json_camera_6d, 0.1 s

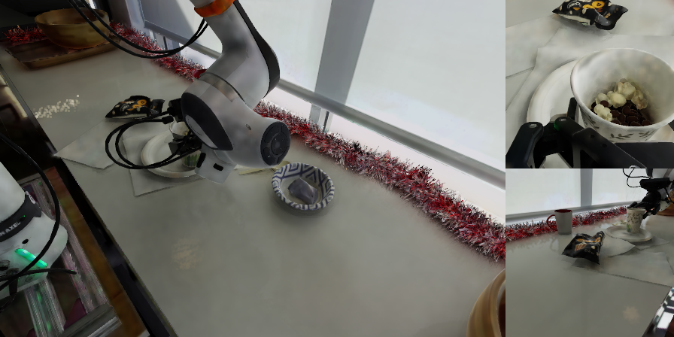R -162 -81 680, -58 -13 80, 77 -40 49, 83. Camera 494, 3 -74 -68
{"arm": {"position": [-0.162, -0.081, 0.680], "rotation": [-0.260, -0.907, -0.331, 0.772, -0.401, 0.494], "gripper": 0.083}}

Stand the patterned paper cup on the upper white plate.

{"arm": {"position": [-0.160, -0.080, 0.682], "rotation": [-0.270, -0.905, -0.329, 0.777, -0.407, 0.481], "gripper": 0.082}}
